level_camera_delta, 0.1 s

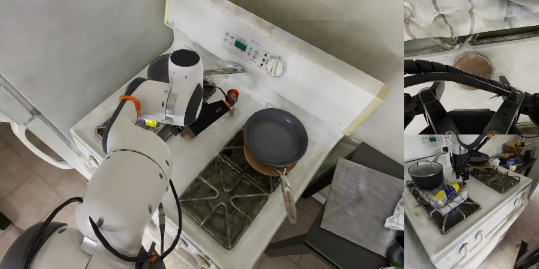R -36 796 431, 0 100 0, 76 0 65, 78. Camera 827, 1 89 45, 100 -1 0

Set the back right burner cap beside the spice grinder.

R498510501500500500501
